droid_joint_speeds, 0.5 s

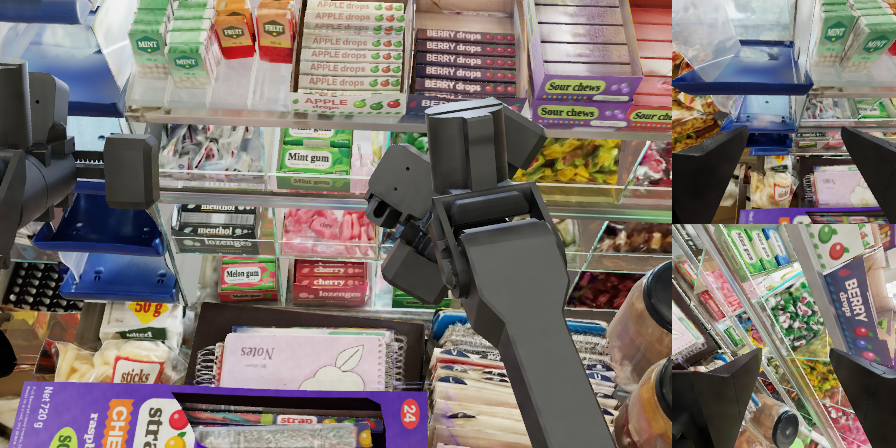R joints 14 70 67 -39 11 -53, 352 -157 402, 76 0 -66, 58 -46 67, 63. L joints -1 69 74 -45 1 -1, 349 200 437, 76 -3 -64, -2 -100 2, 86. Camera -121 -65 1061, 54 3 -84, 5 -100 0

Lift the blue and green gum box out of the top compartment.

[0.37, 0.25, -0.13, 0.31, 0.25, -1.87, 0.38, 0.00, 0.00, 0.00, 0.00, 0.00, 0.00, 0.00]
